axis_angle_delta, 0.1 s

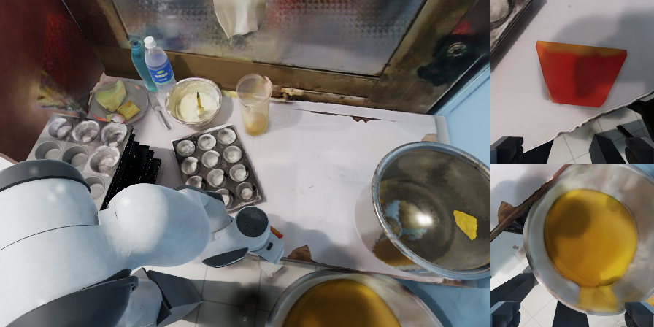R 330 -216 316, 0 -2 -100, 1 -100 2, 78. L 371 145 82, 0 0 -100, 32 -95 0, 78. Camera 274 45 966, 26 33 -91, 79 -62 0

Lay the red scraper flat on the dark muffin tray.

left position: 0.5 -0.3 -2.8; rotation: 0.08 -0.15 0.99 1.2
